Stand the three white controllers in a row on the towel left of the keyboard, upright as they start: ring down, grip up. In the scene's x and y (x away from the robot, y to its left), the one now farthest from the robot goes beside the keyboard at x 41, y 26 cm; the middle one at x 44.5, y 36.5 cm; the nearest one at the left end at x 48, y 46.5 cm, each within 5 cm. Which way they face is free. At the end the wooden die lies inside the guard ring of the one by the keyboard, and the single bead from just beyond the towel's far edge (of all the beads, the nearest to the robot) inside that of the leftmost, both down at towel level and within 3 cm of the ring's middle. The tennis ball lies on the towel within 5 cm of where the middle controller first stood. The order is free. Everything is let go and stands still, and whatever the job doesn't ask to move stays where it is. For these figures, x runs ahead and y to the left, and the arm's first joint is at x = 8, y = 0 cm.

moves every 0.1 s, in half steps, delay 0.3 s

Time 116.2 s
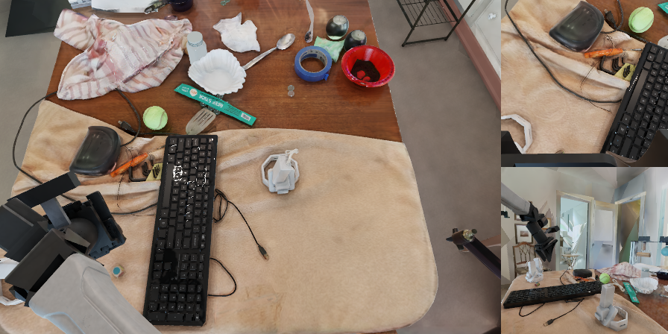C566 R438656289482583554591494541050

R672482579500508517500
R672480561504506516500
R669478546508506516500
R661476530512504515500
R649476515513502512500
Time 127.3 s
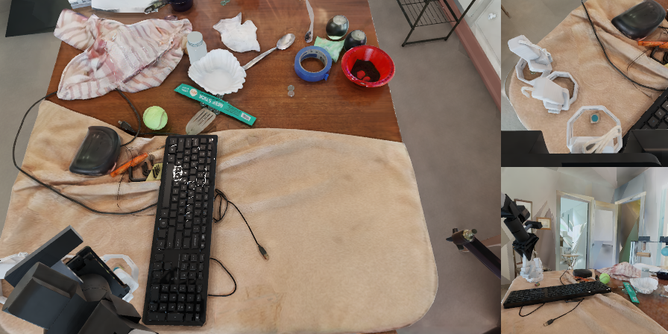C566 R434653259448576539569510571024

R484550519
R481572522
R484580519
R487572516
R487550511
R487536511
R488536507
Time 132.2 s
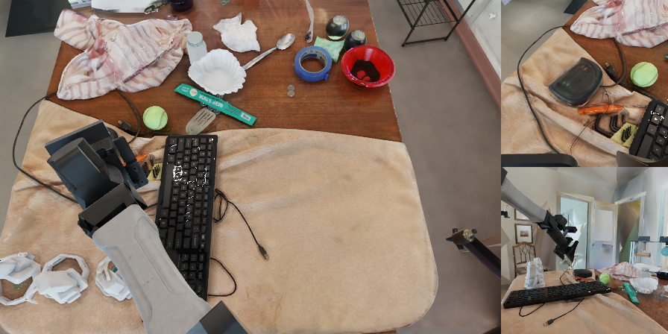C566 R430659322457563565586506551074

R543542633522502502500
R527530588518498502500
R506518549513494501500
R495510526509494501500
R486510514507492502500
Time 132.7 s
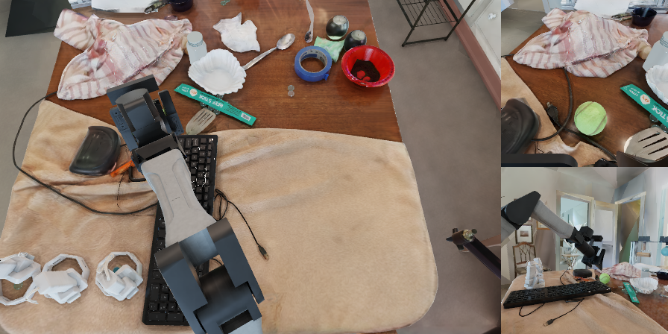C566 R443668354464554576591501542074

R489516511504494500500
R489520506502494499500
R491524505500494500500
R493524505
R494518502
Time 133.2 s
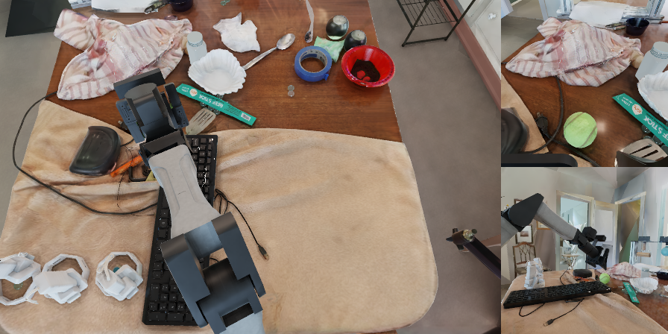C566 R444667357463551578591500542074

R499508503
hold
R501492502
R501494502
R503496501
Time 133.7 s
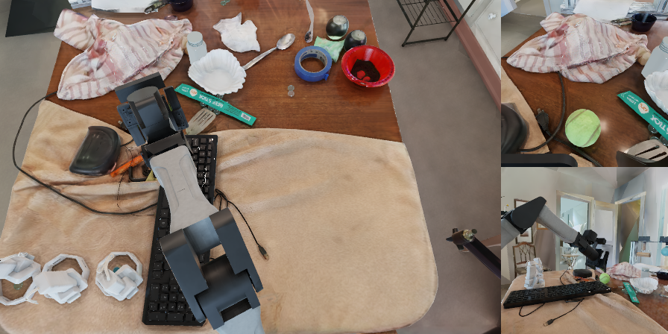C566 R442671357461552577589500545074

R503496501
R503496501
hold
hold
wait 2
R494512507
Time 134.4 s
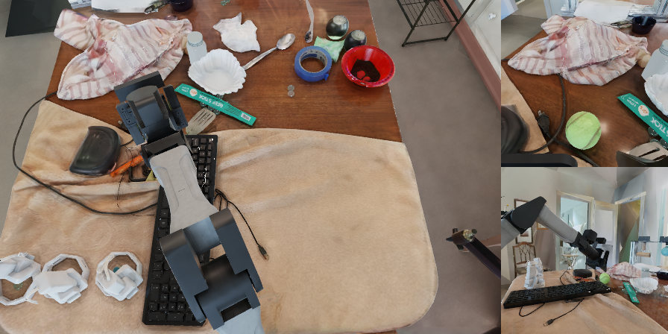C566 R442670357461551577589500545074

R489524515
R481548530
R477574541497500497500
R476588539494500496500
R478582534492500496500
R482568526492500496500
R486548520494500496500
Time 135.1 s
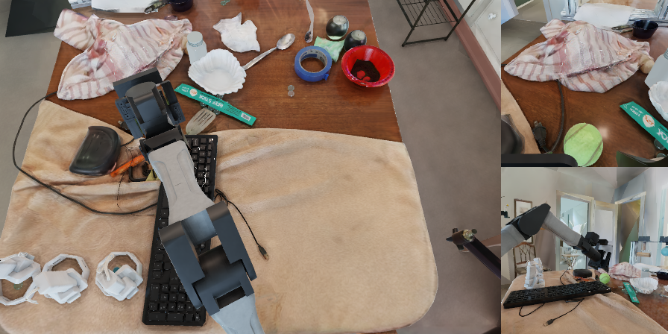C566 R439675365461549578589500545074

R488542513494500496500
R494536500492500496500
R499538492492500495500
R501538485490500495500
R501536487492500495500
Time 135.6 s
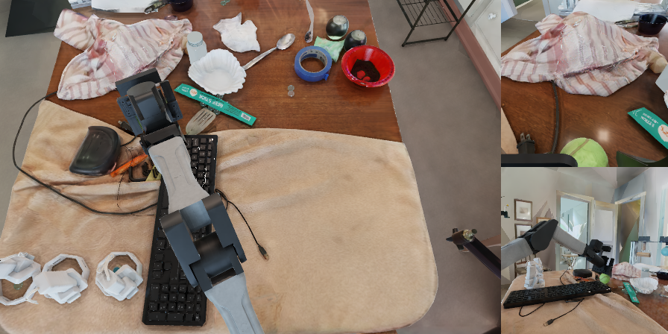C566 R435681371460548578589500545074

R501536487490498495460
R501538485490498495460
R501534487492500495460
R504536488492500495460
R504520488492500495460
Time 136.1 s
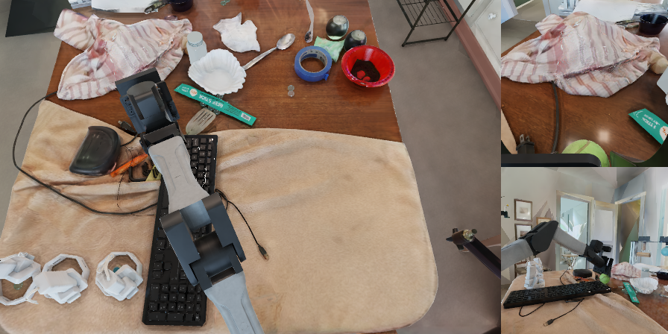C566 R435681371460548578589501545054

R504506488492500495460
R504480488492500495490
R505456490492500496490
R504430492
R502406499
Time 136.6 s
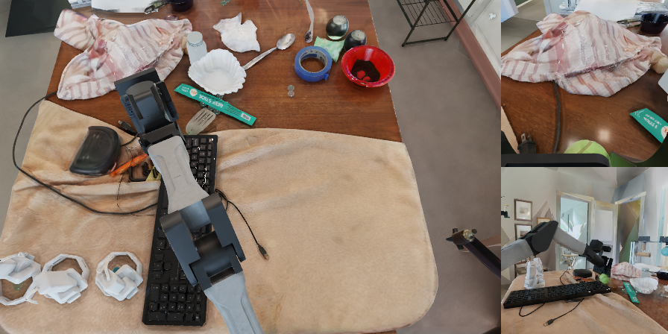C566 R435681371460549577589501546054

R500402504507500502490
R498406507508500504490
R500428504508500504490
R500446504508500504490
R500462504508500504490
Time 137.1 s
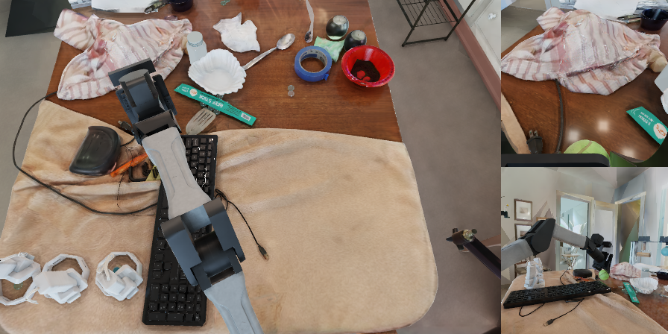C566 R436675369462555574589501546054

R498462505508500504490
R496458508510500505490
R496458508510500505490
R496458508510500505490
R496458508510500505490
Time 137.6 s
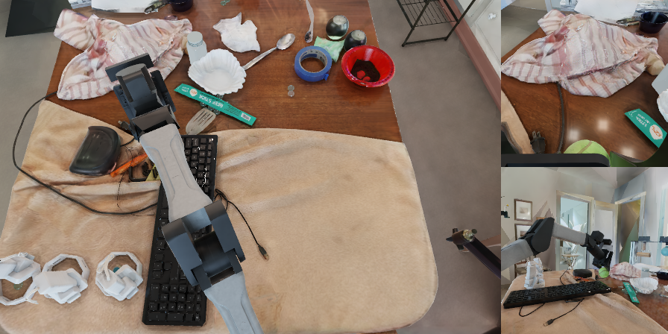C566 R436672368462556574589501546054

R496460508510500505490
R496458508510500505490
R498460507508500504490
R498462507508502504490
R498472505505502502490
R500482504
R499490503
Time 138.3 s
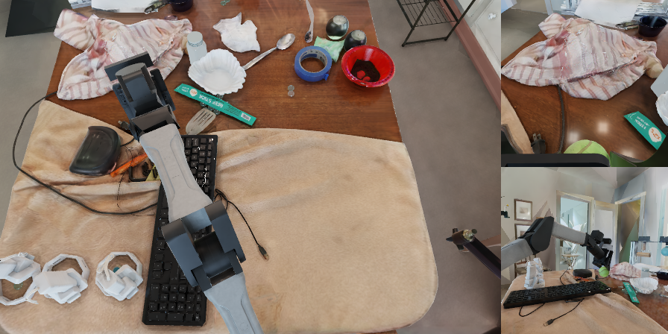C566 R436669369461554575589500546054

R498496501
R500498500
hold
R501506497
R502506499
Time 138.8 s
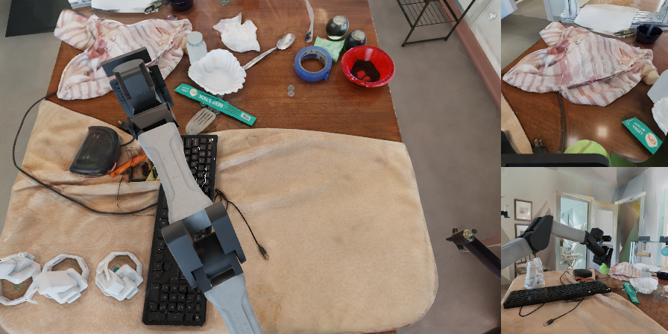C566 R435667370461551577589500545054

R502506499
R502504499
R501504497
R502504499
R502506499
R501506497
R501508497
R501508497
R501508497
R506506500
R522502502
R547498506497504499490
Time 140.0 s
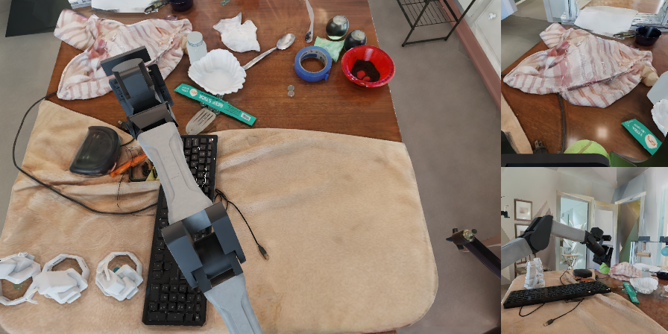C566 R435666370461551577589500545054

R575490506497506497490
R611480512497510497490
R643468513499514498490
R663464507499516496490
R673462495500516496490
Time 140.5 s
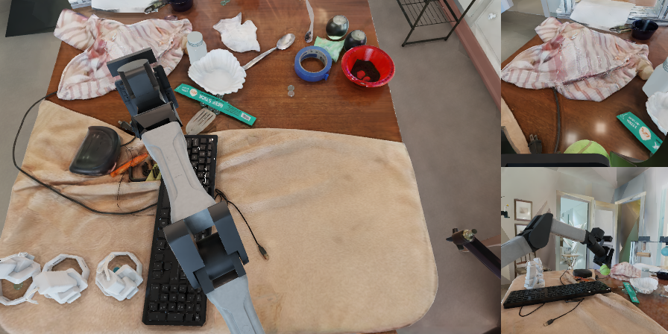C566 R440667369464554576590500543054

R675464483503514497490
R680472462501514497490
R682476449501514497490
R682480434501514497490
R677486419501516497490
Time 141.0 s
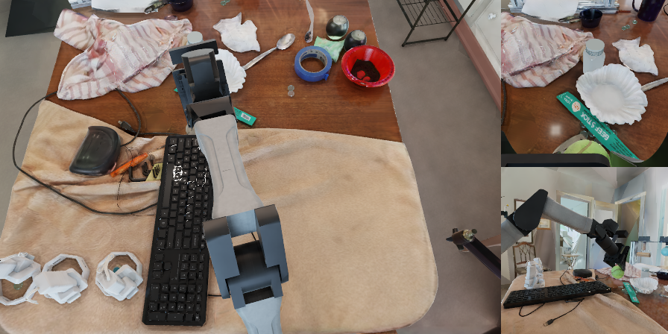C566 R480661366478559577596499527054

R668494401501516497490
R653502389501514497490
R638510378501514497490
R623518373501514497490
R605526369500512500490
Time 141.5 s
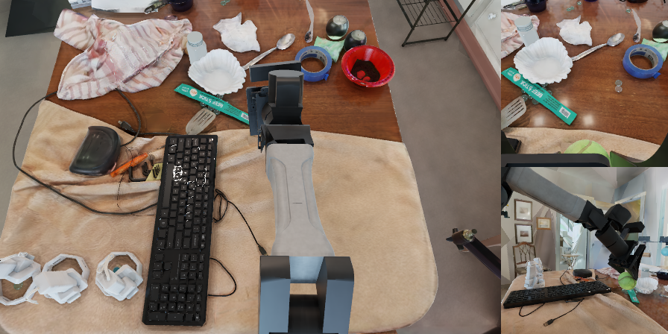C566 R518659346493563577599499510054

R588532369500512500490
R570538373500510500490
R553544380502510499490
R540544391502508499490
R528544404502506499490
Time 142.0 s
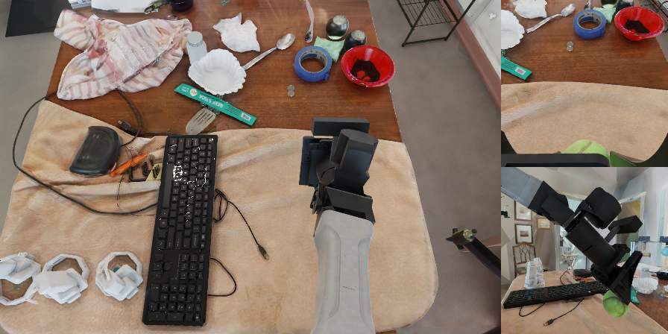C566 R540662319504566575600499495054

R522540421502504499490
R513536438502502499490
R508530454502500499490
R503522473
R500516489
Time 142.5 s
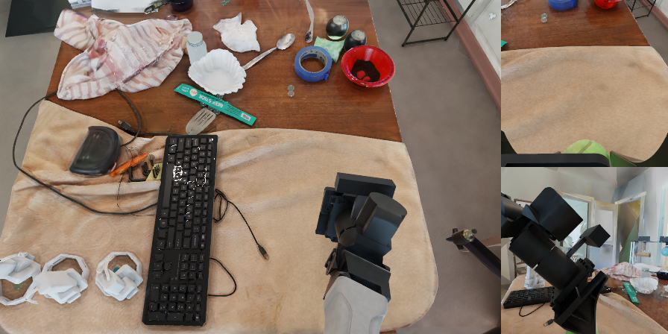C566 R548669296511568573599500485054

R499512498
R500512500
R499514498
R499514498
R499514498
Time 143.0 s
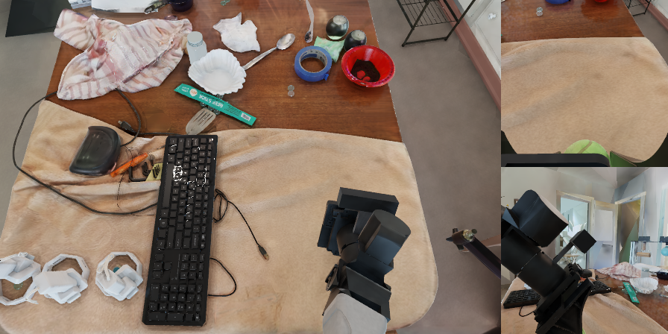C566 R549671291512567573599500484054

R499512498
R500508500
R501504502
R500504500
R500504500
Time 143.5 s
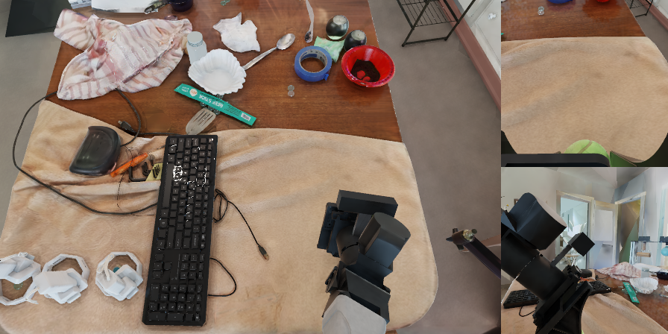C566 R549672291511567574599500485054

R499506498
R499506498
R499506498
R499506498
R499504498
hold
